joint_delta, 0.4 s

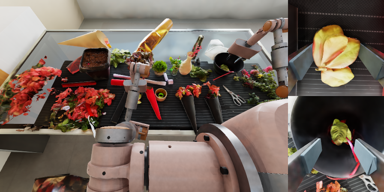R joints 155 -92 -93 -51 -4 102 31, 670 -306 154, 24 -9 -97, -48 -87 -4, 53. L joints -103 -90 102 -106 -3 120 -16, 433 390 22, -1 -1 -100, 4 -100 1, 66. Camera 8 320 757, 50 2 -87, 2 -100 -1

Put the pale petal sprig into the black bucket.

R500500500500500500500499 L447495483463429572474495
